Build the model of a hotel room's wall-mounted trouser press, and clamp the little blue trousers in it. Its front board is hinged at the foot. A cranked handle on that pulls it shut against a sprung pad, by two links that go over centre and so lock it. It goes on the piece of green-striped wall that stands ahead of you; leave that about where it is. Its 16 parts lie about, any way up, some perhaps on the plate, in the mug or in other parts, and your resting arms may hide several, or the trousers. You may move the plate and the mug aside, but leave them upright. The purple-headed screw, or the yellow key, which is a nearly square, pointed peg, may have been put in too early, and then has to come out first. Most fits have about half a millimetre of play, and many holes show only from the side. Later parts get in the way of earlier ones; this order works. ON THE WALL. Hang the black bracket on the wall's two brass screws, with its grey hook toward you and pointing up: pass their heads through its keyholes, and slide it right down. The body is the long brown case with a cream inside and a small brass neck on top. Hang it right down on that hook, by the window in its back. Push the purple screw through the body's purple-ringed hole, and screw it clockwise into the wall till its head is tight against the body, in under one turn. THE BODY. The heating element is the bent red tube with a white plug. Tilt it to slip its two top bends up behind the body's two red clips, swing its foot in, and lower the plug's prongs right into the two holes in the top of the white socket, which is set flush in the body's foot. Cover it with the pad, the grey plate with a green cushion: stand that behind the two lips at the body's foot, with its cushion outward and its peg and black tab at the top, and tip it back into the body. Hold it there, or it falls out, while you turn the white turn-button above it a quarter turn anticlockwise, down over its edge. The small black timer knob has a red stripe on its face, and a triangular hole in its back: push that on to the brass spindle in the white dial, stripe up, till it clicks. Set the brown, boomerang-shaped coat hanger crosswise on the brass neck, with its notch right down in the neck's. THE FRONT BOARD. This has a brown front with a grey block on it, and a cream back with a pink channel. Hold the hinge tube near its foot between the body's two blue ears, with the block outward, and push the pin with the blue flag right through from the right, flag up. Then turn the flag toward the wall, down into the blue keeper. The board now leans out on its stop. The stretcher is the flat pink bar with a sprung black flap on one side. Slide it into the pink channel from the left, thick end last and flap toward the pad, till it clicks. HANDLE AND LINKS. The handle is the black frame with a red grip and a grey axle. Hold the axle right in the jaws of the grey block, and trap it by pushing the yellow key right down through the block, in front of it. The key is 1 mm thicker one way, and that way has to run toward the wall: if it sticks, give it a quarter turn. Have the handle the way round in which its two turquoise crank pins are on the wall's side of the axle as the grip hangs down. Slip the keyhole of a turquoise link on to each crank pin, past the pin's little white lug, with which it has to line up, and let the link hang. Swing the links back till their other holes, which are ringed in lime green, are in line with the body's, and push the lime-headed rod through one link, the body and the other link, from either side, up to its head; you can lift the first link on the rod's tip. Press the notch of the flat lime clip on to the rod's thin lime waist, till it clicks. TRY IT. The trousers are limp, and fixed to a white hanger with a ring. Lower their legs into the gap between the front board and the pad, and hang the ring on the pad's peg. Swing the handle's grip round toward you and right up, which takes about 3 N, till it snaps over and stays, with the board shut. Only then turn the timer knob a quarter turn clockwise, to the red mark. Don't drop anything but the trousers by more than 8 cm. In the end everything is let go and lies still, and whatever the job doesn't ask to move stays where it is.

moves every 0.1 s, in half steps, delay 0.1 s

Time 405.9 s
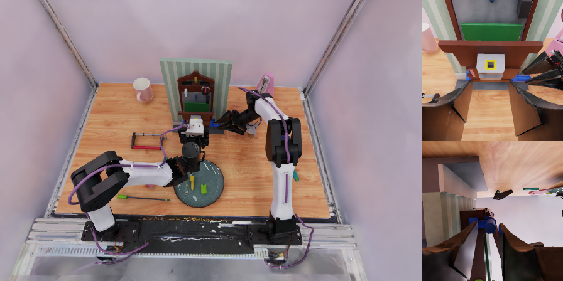C560 R514709388431573498497495400031 L490682372502503600600501498054

hold
R496498500
R496498502
R496498502
R498498502
R498498502
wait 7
R512484503 L480492495504506502500
R528472504 L459484488508510504500
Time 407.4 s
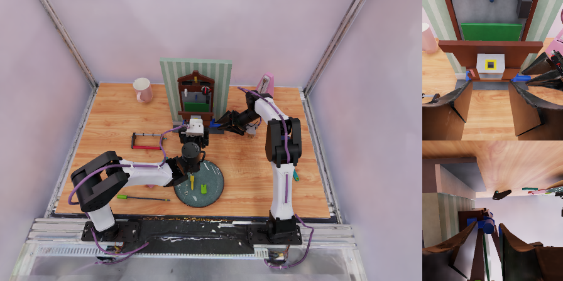C560 R513709388431573498497494400031 L490682372502503600600501497054

R536462504 L435472480512518503500
R544462501 L421444480518522497500
R542472498 L435428488520520491500
R535468484502500498500 L439430487519522489500
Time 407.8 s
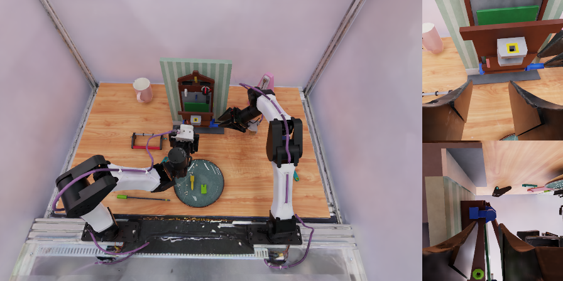C560 R516704389431573498499496400031 L479684368509503600599507491054

R524462471508496494500 L443444485516526493500
R520452461514492491500 L429460482512530497500
R515456449517488489500 L421458486510532495500
R511474443517484487500 L425458490508536496500
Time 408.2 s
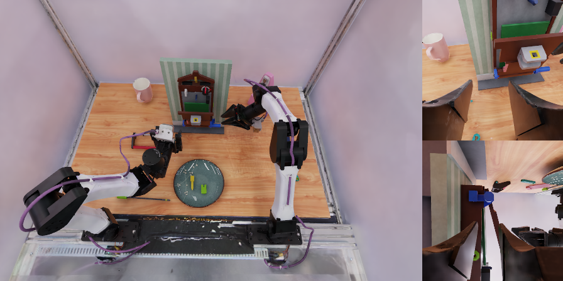C560 R518696387432573502501503400031 L467677366518497598598504482054

R504494438517482485500 L431468490504538500500
R501512454511484487500 L467488490500534502500
R493516456515482489500 L474496493496538502500
R490516461520480491500 L470500498494542502500
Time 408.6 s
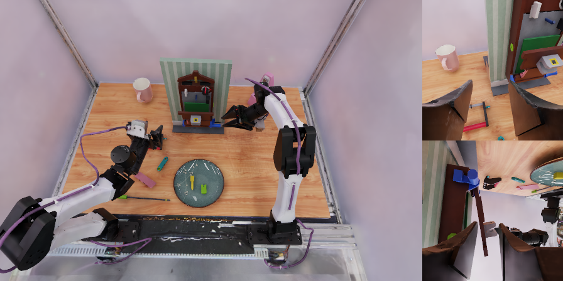C560 R518690380434575504508512401031 L453670366527491596596503473054

R487518453522478491500 L444496503496544502500
R490514465518484491500 L464490496498536498500
R488514467522482493500 L477486487498542498500
R486518467524480493500 L479484485496548500500
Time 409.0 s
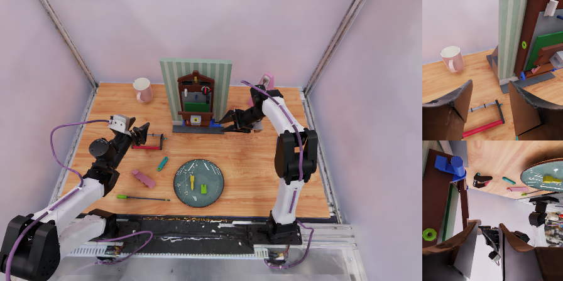C560 R515689373435576504518520404031 L441670369537494593593504463054

R484524459526478493500 L453472491498546500500
R473522449534474492500 L441458483498542498500
R469522444540470492500 L456456470498544496500
R465522442545468489500 L484474471496538496500
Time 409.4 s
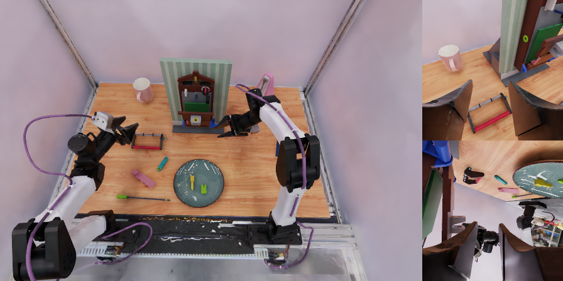C560 R511689365436577506529531409031 L430668368549496587587503451054

R463522446547466489500 L507486476494530496500
R461526450549468489500 L521490487496522498500
R463530454549468489500 L516488495498514498500
R463532456549470489500 L508486500500508498500
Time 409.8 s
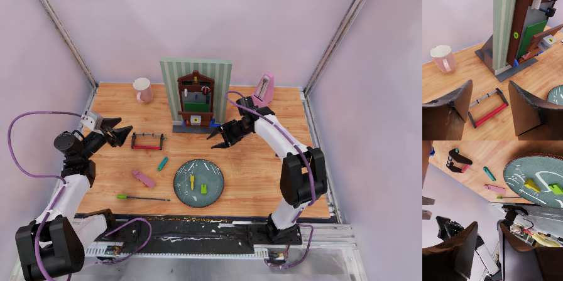C560 R504689354436576510545547424031 L428667365558498581581500442054

R464530458551470487500 L504486502
R462530462553472487500 L502488504
R462530462553474485500 L500492504
R462530466553474485500 L500496502
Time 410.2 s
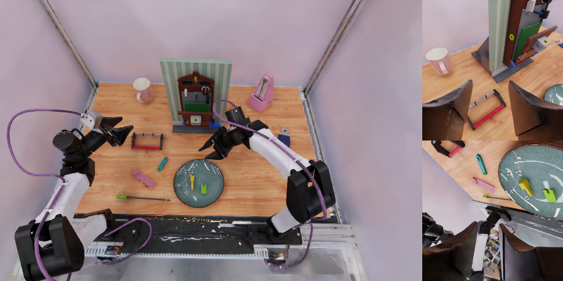C560 R497690344437576515558560445031 L429665365561497579579500439054

R462530470553476485500
R462530474553476483500
R463532476555478483500
R461532478555478481500
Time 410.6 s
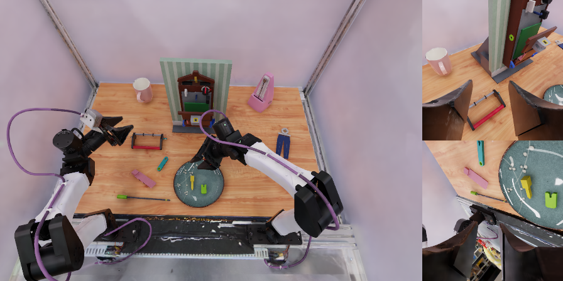C560 R489691334438575521569566470031 L429665365561497579579499439054

R461532480555480479500
R461530486555480479500
R461532490553480477500
R462532494553480477500
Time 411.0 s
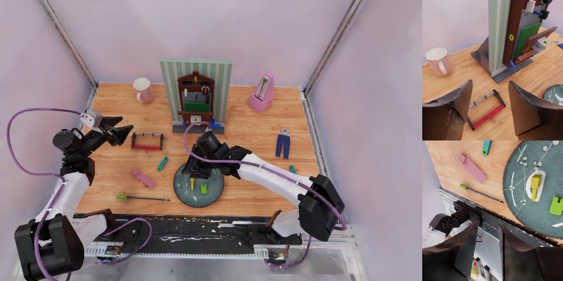C560 R482693326439574527577564496031 L429665365561497579579499439054

R460534498553480475500
R454538503551480473500
R448540509548478471500
R441532517548476471500
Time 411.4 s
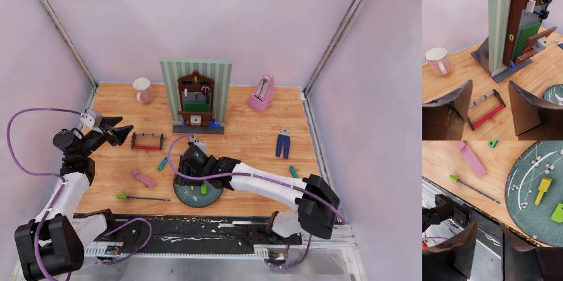C560 R476696319442575532582554520031 L429665365561497579579499439054

R433522524549474475500
R431522528547472475524
R433530528542470472524
R432536534538466470518
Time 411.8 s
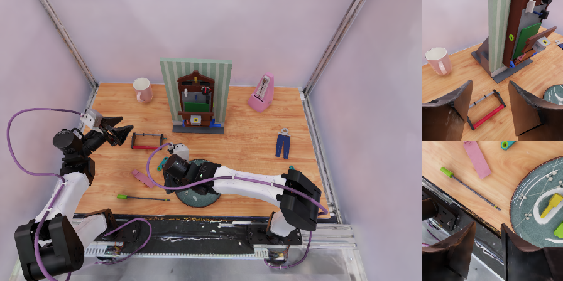C560 R466699318445576536582539543045 L429665365561497579579499439054

R432542536534464468500
R434548540530462466500
R436554542528460464500
R442556543522462465500
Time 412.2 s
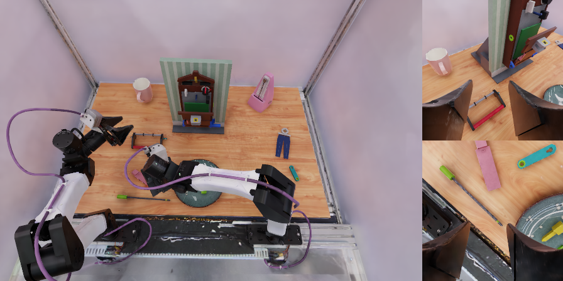C560 R454702321447578535575523562054 L429665365561497579579499439054

R452556543518466467500
R464552536512470471500
R480546529509478477500
R486544529505482480500
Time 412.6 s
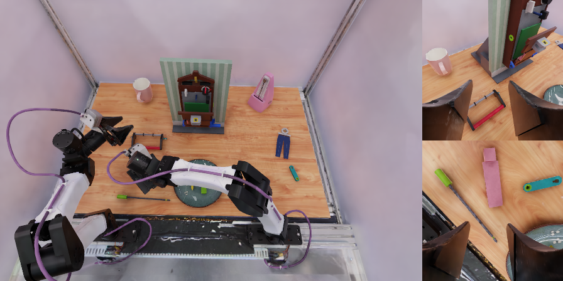C560 R445706325451581532565510575054 L429665365561497579579499439054

R488542531505486484500
R486540531503488486500
R488542529503490486500
R490540529503492488500
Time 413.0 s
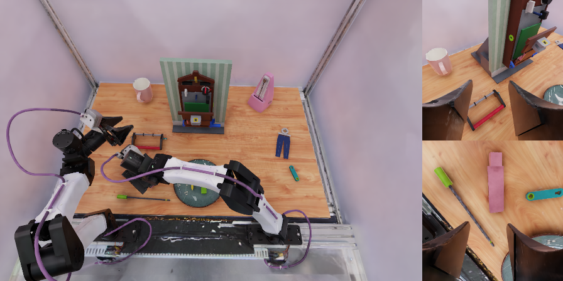C560 R442708326453584529559505581054 L429665365561497579579499439054

R490540531503494488500
R492540533501494488500
R494538530501496490500
R500536530502498492500
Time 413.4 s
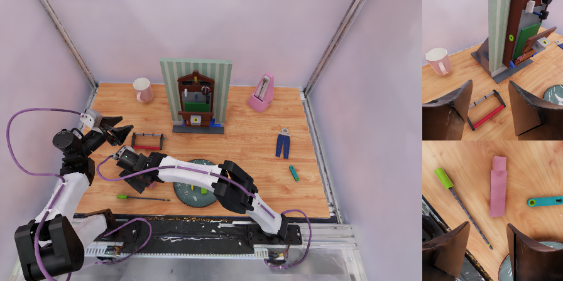C560 R439709327454585526554503584054 L429665365561497579579499439054

R505534526502502492500
R505532526502502494500
R501530526504504496500
R501532526504504496500
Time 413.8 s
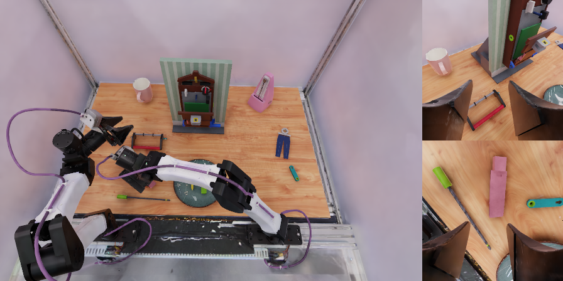C560 R440710327456586525553502585054 L429665365561497579579499439054

R501528524
R497518520
R495502514
R492492508504502504500
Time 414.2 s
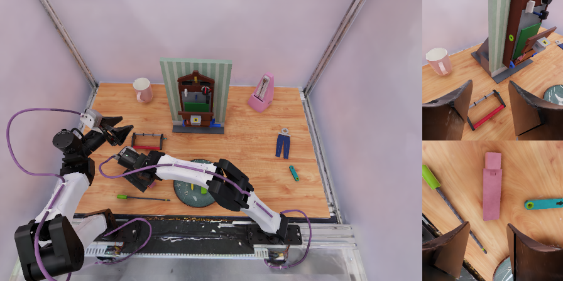C560 R441715329459588525554501584054 L429665365561497579579499439054

R492490504
R496492502
R498494500
hold
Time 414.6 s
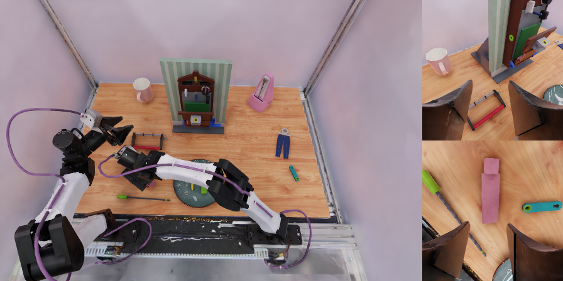C560 R440714330458587527555501584054 L429665365561497579579499439054

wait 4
R496518502
R492536506
R490548509
R490558509
